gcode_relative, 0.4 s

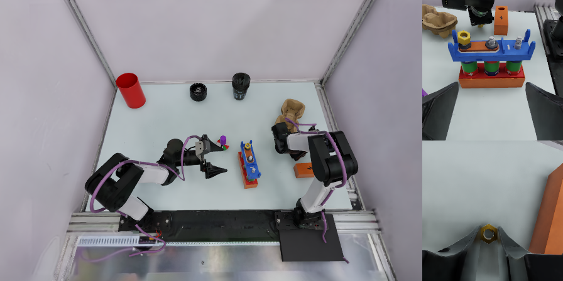R 301 -370 27, 26 -80 -54, -94 -34 4, 22. L 210 0 153, 11 -99 -4, -99 -11 1, 87. Camera -183 30 969, 51 1 -86, 0 -100 -2

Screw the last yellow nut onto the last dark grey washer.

T1 G91 G1 X-10.0 Y24.9 Z28.1 A-0.4 B1.2 C7.7 S8.4
T2 G91 G1 X0.0 Y0.0 Z0.0 A0.0 B0.0 C0.0 S87.6
